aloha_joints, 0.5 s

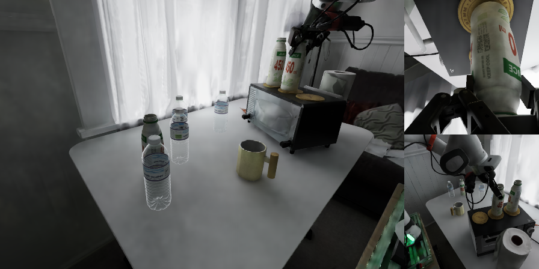R joints -13 -9 -19 -136 -5 160 3, 514 -317 355, 44 -26 -86, 50 86 0, 56. Camera 109 497 399, 69 -58 -44, -63 -78 3
[-0.222, -0.154, -0.337, -2.378, -0.089, 2.790, 0.045, 0.63]

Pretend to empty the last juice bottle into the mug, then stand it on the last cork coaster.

[-0.222, -0.153, -0.337, -2.373, -0.087, 2.790, 0.043, 1.00]
